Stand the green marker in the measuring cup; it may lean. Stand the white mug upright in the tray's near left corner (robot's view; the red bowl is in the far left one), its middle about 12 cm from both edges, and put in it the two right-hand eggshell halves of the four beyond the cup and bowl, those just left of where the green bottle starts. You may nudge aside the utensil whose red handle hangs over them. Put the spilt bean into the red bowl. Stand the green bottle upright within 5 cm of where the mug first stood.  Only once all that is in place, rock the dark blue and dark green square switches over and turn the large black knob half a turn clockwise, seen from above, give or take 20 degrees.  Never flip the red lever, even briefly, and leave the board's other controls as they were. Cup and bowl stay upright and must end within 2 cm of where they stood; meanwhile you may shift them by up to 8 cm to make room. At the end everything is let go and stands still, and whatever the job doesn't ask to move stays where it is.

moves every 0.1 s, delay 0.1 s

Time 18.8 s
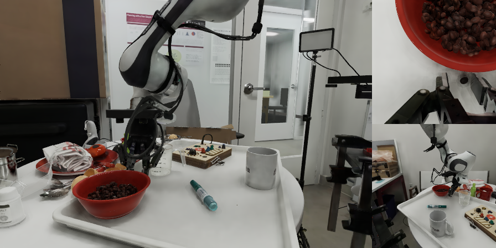C509 R466563386492592461403501524031e556431367

R490510498
R491510498
R491509498
R491509498
R491509499
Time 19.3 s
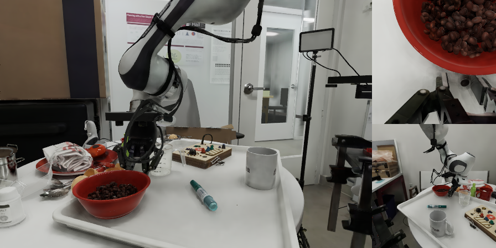C509 R466564385492592461403501524031e556432367

R491508499
R491507499
R491506499
R491506499
R492505500
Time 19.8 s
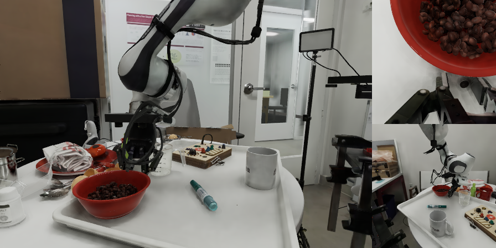C509 R465565385491592461403501524031e556433367

R495504500
R497503501
R500500500
hold
hold
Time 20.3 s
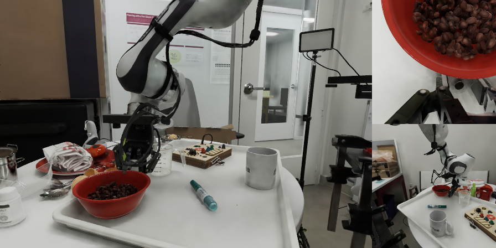C509 R463566385490592461403500524031e556435367

hold
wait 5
R501500500500500500470
R501500500500500500470
R502498500500500500473
R503496500500500500481
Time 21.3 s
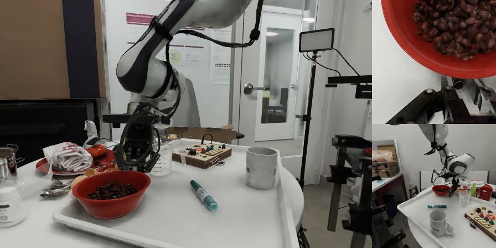C509 R463565385490592461403500524015e556435367

R503496500500500500489
R503496500500500500490
R503496500500500500490
R503496500
R504496500
R504496500
R504496500
R504483506
R504469512
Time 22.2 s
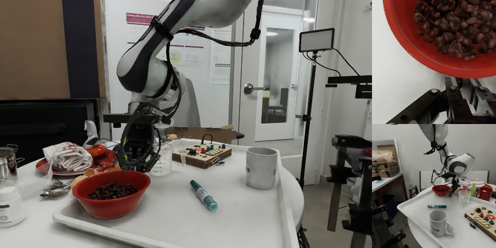C509 R464565385490592461403500525010e556434367

R505455519
R508447522
R510450515499497498490
R511457508499496497490
R509471496501488498490
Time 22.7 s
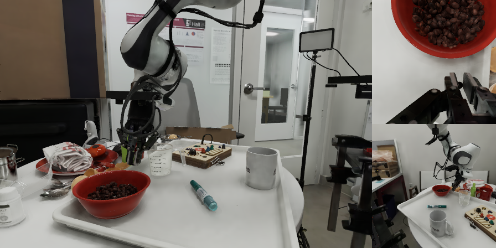C509 R463550392487591461404498526010e559425368

R508483488503480499490
R504494475506470501490
R500499463508464503490
R497501456509460504490
R496501454510459504490
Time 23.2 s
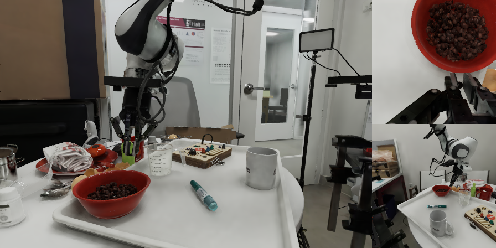C509 R463543384494592462400493500010e559420366

R496502463510462504490
R497504472509465504490
R498506483507473504490
R499509491506479503490
R500518497505486502490
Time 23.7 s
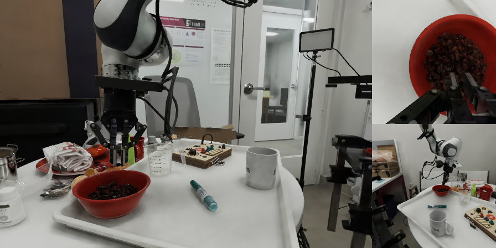C509 R460544368503595469409489459010e556419358

R499527499504491501490
R499532502504494500490
R497534503503495500490
R496526505503496500490
R493517506503496501490
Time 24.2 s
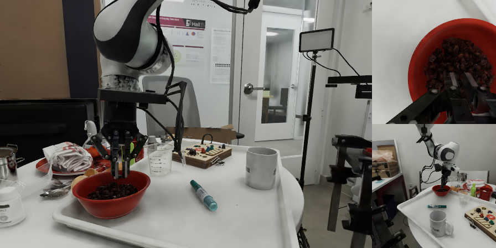C509 R462551366504595470412489453010e555422357

R491510507503497501490
R491506507503497501490
R491506506503497500490
R492506506503497500490
R492506505502497500490
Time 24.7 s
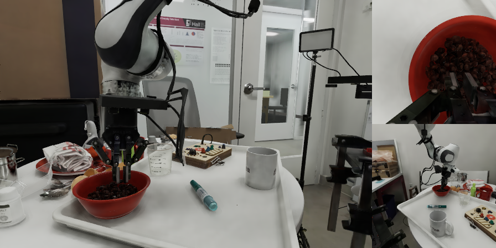C509 R462553367504596472413490452010e555423358

R493504503
R495502502
R498500501
hold
R502497500
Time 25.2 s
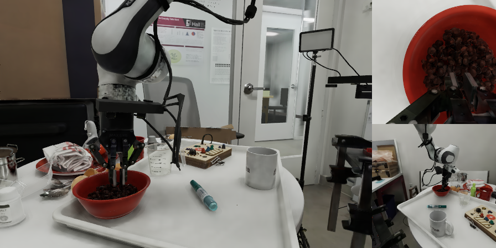C509 R460555368504596473414490450010e554426358

R502498500
R502498500
R502499500
R502499500
R502499500
R502499500
R502499500
R502499500500500500523
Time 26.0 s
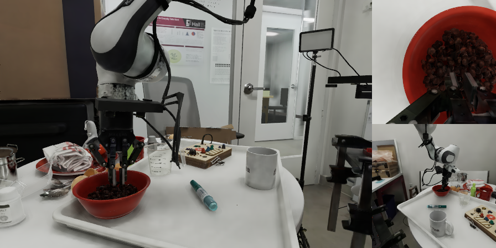C509 R460554367505596473414490450010e554427358

R502499500500500500523
R502499500500500500522
R502499500500500500514
R502499500500500500506
R502499500
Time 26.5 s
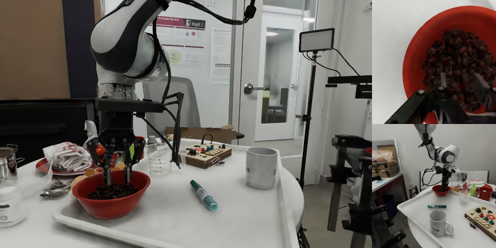C509 R460554368505596473414490450033e554427358

R502499500
R502499500
hold
hold
hold
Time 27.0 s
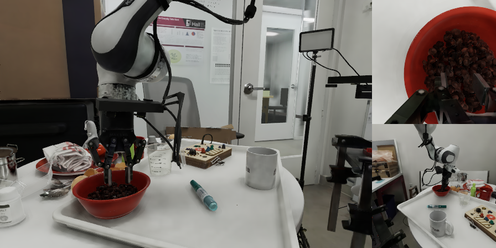C509 R460554368505596473414490450033e554426358

hold
R499485501501494502500
R499471501501487503500
R501464505502483504500
R504463507501481504500
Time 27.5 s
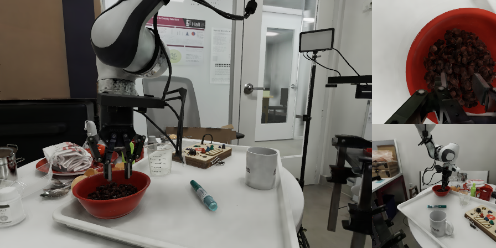C509 R460551368505597474418489444033e555424358

R511470520501478504500
R516477533501475505500
R523484554502469506500
R527487568502464507500
R529488577502461508500
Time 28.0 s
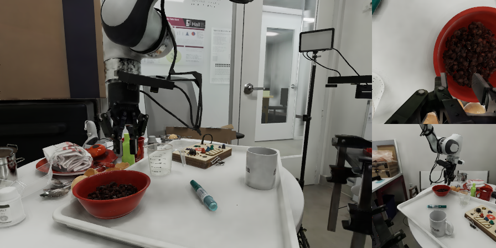C509 R464540381505598480440487421033e559416361

R529487579501460508500
R526487575501460508500
R523487571501460508500
R517490554501465508500
R511493541501470507500
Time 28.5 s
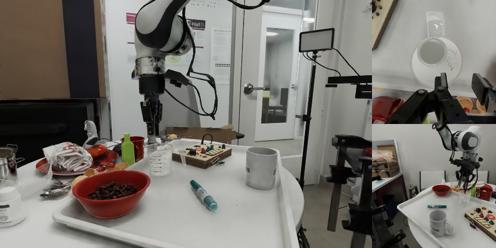C509 R476536413504599486486487402033e567413373

R505498528501479505500
R501502521501486504500
R497509513501491503500
R493516507500495503500
R491515504500497502500
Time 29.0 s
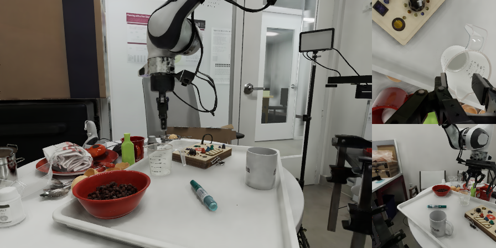C509 R481535423503599488508488401033e571412378

R490514503500498503500
R488510504500499503500
R487508504500499503500
R487506504500499503500
R487506504500499503500
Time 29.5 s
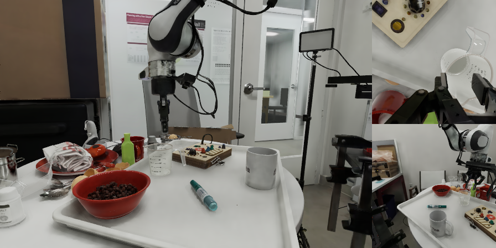C509 R482537423504599488510487401033e570414379

R489506505
R492505505
R495504504
R497501502
hold
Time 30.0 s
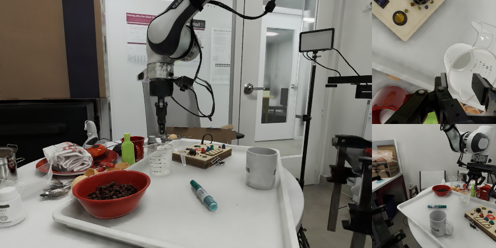C509 R479539424502599488511488401033e570416380

R499498499
R501498499
R502499499
R502499499
R502499499
R502499499
R502499499
R502499499
R502499499
R502511498
R502522498
R502529498
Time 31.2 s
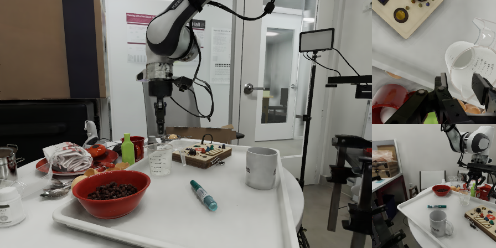C509 R479539424501599488511488401033e569417380

R500532499
R497528501
R495523504
R494514505
R493508506
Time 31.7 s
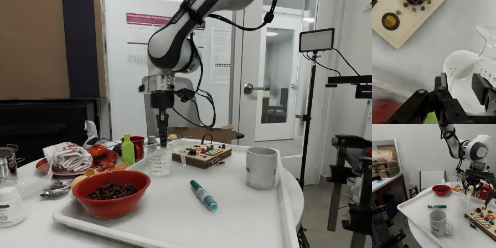C509 R481548422503599486511486402033e568421381

R493504505
R493503505
R494503505
R495503504
R496504503
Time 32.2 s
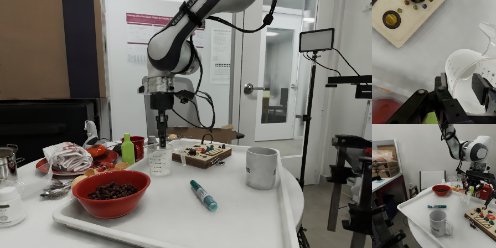C509 R480549423502599487511486401033e568423381

R497503502
R498502502
hold
hold
hold
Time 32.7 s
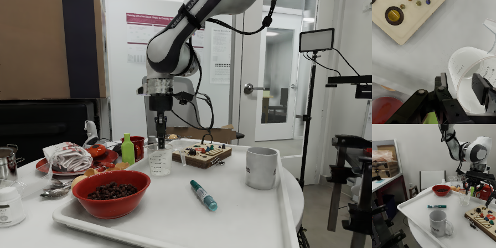C509 R479550424502599488511488401033e567424381

hold
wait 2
R501500499500500500467
R501500499500500500467
R501500499500500500470
R501500499500500500478
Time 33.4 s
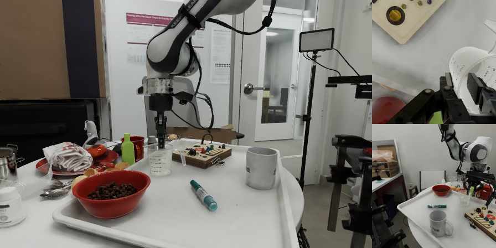C509 R479550424501599488511488401018e567424381

R501500499500500500487
R501500499500500500495
hold
hold
hold
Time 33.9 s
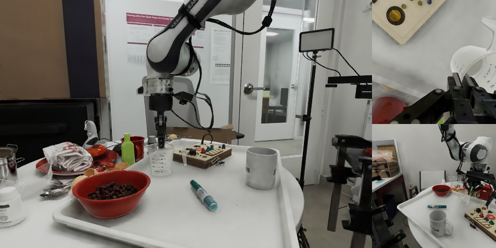C509 R479550424501599488511488401003e567424381

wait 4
R500492498
R498485497
R492484487
R486483477
R482487467
R480490461
R483494465
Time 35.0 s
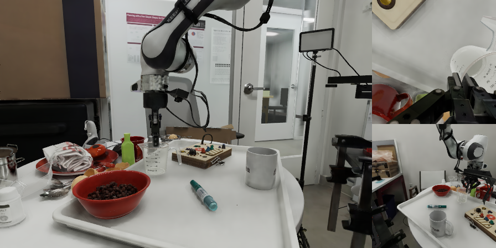C509 R474547419501599489513489401003e566423378

R486495472499503499497
R492499483499503499497
R496503490499503499497
R499506496499503499497
R499507499499503500497
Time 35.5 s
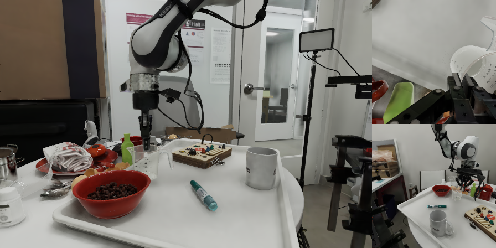C509 R469547409501599489513489401003e563423375

R499508500
R498507500
R498505501
R498502501
R498501501
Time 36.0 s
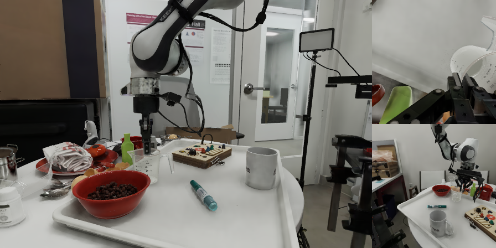C509 R470550409502599489513489402003e563424375

R498501501
R498501501
R498501501
R498501501
R498501501
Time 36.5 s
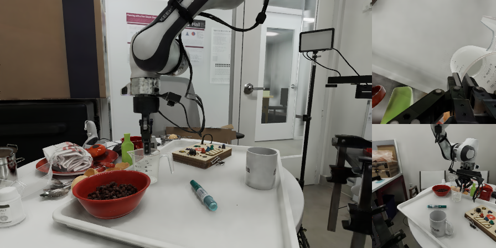C509 R470550409501599489511489401003e563424375

R497501501
R497501501
R497501500
R498501500
hold
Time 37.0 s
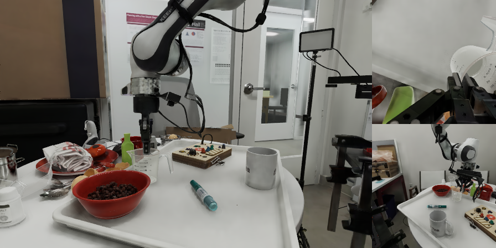C509 R469550409501599488510488401003e563424375

hold
hold
hold
hold
R502501499500499499540
R502501499500500499540
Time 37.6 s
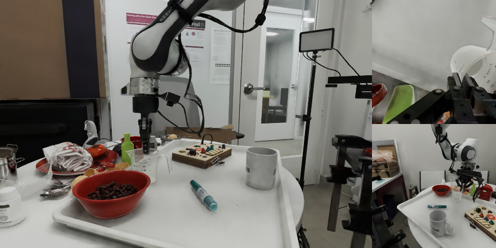C509 R469550409500599488510488401005e563425375

R502500499500500499540
R500497501500500499532
R499495502501500500524
R500494501501500500516
R501496500500500499508
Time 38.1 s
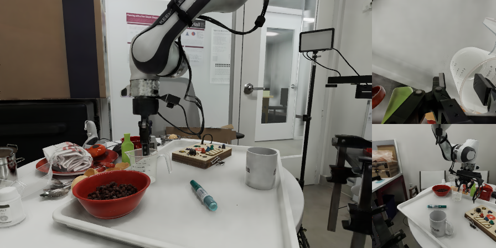C509 R469551409501599488511488401042e563426375

R502497499
R502497499
R501498499
R501498499
R501498499
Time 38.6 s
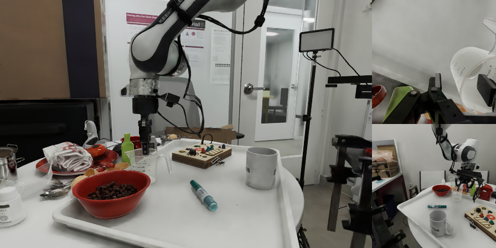C509 R469550409501599488510488401046e563425375

R501498500
R501498500
R501486500502506502500
R501473500504512504500
R508466494506518505500
R516464487507521506500
R530471475507522506500
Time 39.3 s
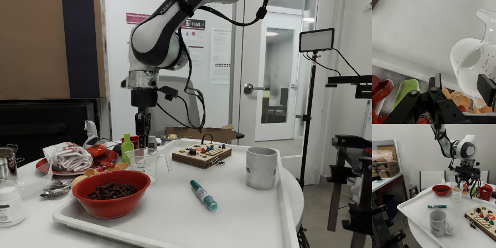C509 R467545410498600490501490400046e563421374

R540478465506523507500
R544486463505519506500
R545490465504516505500
R543492469504518506500
R540492472505521507500
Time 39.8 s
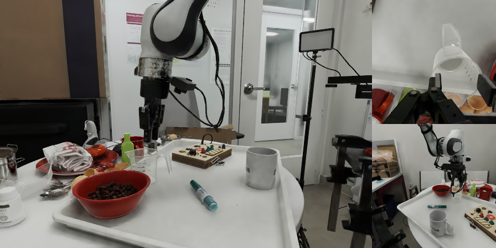C509 R475538399491600501476499403046e568403364

R546493464507528509500
R553493456509533510500
R558494448510535511500
R560494445510535512500
R553495452508532511500
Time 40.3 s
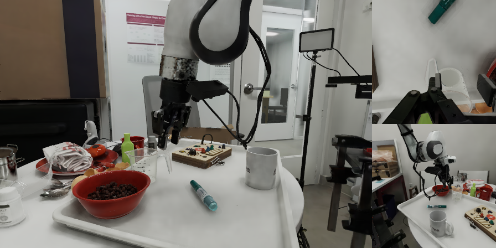C509 R489538385485597517442505419046e570393345

R546496462507528510500
R537498474505523509500
R530500483505518508500
R532509483505519508500
R535518479507522508500
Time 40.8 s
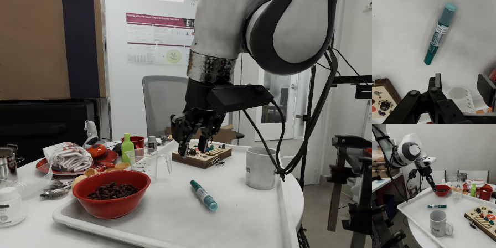C509 R503537369484594530419505441046e573390318

R533524480508522508500
R527526484509521508500
R519525494508516507500
R512523503507511506500
R506521512505506505500
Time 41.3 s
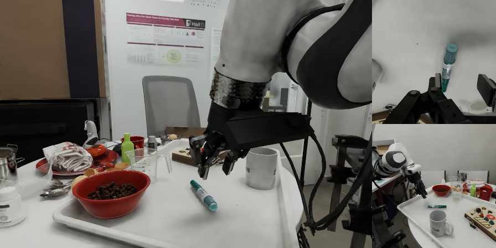C509 R514546358488591539407503464046e574397298

R501520515503503504500
R497514513502502503500
R495509511501501503500
R494505508500501503500
R496504506
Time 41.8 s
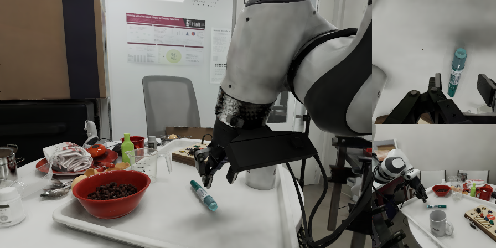C509 R516550360488589543406503467046e572404294

R497503505
R497503505
R498503505
R499502505
R499501503
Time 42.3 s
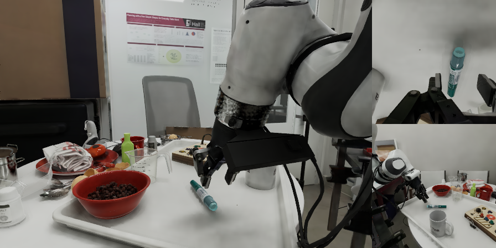C509 R515551361486589543405500469046e571404295

hold
hold
hold
hold
hold
